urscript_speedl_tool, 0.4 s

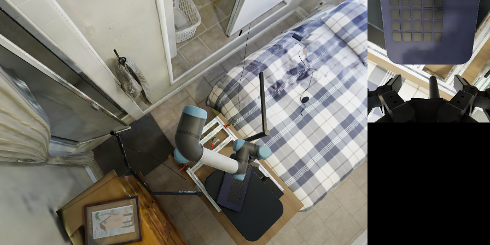R 442 1289 66, 0 100 0, -94 0 35, 85. Camera 1544, 0 97 23, 100 0 0

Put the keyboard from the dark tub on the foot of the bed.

speedl(in_tool([-0.015, -0.002, 0.055, -0.01, 0.02, 0.02]), a=5)
rq_move(0)
